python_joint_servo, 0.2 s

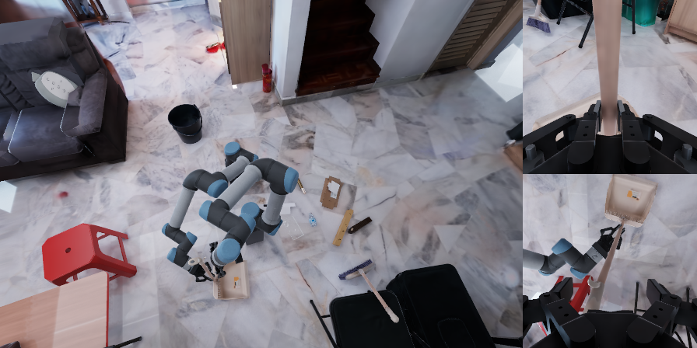R joints -316 -106 85 -76 -108 -141, -232 -552 799, -31 14 -94, 4 -99 -16, 85. L joints 43 -29 66 -120 -33 -101, -332 -523 297, 62 -57 -53, -66 -75 4, 17. Camera -92 -812 1918, 14 49 -86, 96 -28 0
right.servo_j([-5.522, -1.856, 1.485, -1.335, -1.890, -2.467])
right.gripper.move(0.085)
left.servo_j([0.744, -0.510, 1.153, -2.092, -0.572, -1.760])
left.gripper.move(0.017)

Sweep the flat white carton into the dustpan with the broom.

right.servo_j([-5.256, -1.926, 1.561, -1.441, -2.129, -2.145])
left.gripper.move(0.000)
